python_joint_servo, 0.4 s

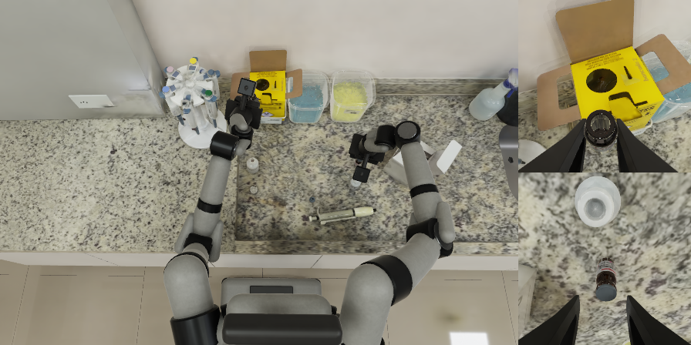R joints -37 39 -25 -73 -57 -65 -71, 499 -279 70, 5 -3 -100, 30 95 -1, 39. L joints -13 4 -12 -115 10 64 0, 618 66 221, 82 -27 -50, -32 -95 -1, 25. Camera 15 27 1242, 35 2 -94, 1 -100 -1
right.servo_j([-0.651, 0.689, -0.442, -1.278, -0.987, -1.138, -1.234])
right.gripper.move(0.039)
left.servo_j([-0.230, 0.065, -0.204, -2.012, 0.181, 1.125, -0.007])
left.gripper.move(0.025)

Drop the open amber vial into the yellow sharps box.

right.gripper.move(0.038)
left.servo_j([-0.228, 0.033, -0.191, -2.010, 0.150, 1.140, -0.026])
left.gripper.move(0.014)
